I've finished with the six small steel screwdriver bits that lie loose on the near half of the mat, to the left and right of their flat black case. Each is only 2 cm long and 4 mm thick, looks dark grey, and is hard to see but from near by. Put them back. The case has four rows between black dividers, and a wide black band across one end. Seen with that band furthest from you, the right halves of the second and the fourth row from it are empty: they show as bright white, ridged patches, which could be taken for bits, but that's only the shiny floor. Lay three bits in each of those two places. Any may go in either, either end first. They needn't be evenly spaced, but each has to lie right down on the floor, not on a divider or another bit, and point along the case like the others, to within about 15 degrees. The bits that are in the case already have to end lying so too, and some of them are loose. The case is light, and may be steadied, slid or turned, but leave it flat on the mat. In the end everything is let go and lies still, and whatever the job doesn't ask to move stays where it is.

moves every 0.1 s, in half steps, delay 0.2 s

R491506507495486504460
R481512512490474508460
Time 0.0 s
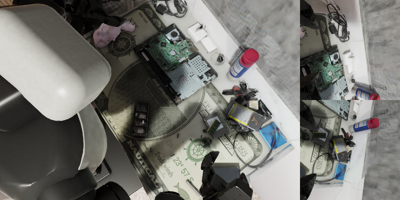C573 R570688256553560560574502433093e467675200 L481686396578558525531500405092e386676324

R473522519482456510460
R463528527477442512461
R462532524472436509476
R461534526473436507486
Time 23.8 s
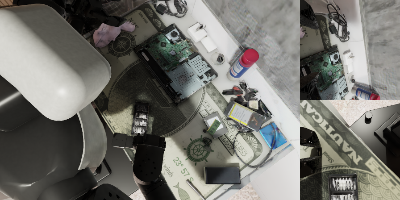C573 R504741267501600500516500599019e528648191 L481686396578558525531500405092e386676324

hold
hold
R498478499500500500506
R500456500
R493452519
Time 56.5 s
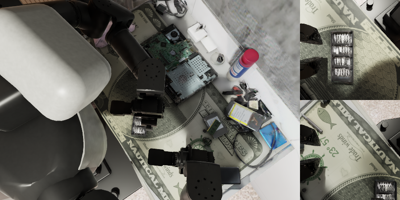C573 R534718254501600500509500600027e530618175 L503729293500600500510500599027e460651360

hold
hold
hold
hold
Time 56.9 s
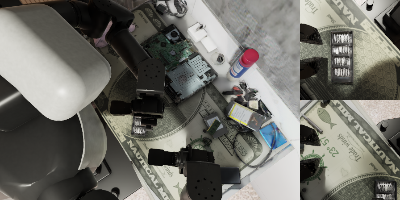C573 R534718254501600500509500600027e530618175 L503728293500600500510500599027e460651360

hold
hold
hold
hold
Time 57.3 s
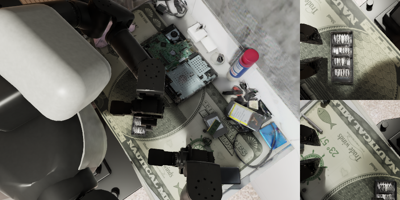C573 R534718254501600500509500600027e530618175 L503728293500600500510500599027e460651360

hold
hold
hold
hold
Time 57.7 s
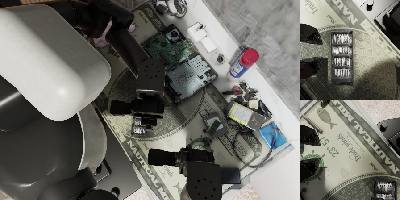C573 R534718254501600500509500600027e530618175 L503728293500600500510500599026e460651360

done
